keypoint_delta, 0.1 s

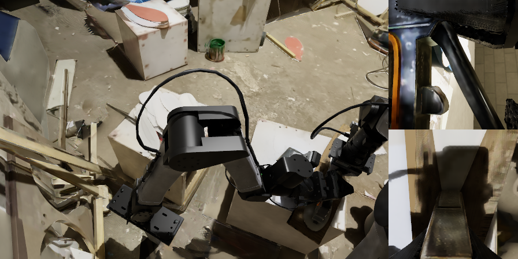R 411 647 322, 0 100 -1, 85 0 -53, 25. L 367 623 247, 96 29 -1, 28 -94 -18, 93. Camera 704, 0 81 58, 100 0 0

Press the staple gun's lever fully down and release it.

R499517500517500478475500504 L499501498499507500500498499
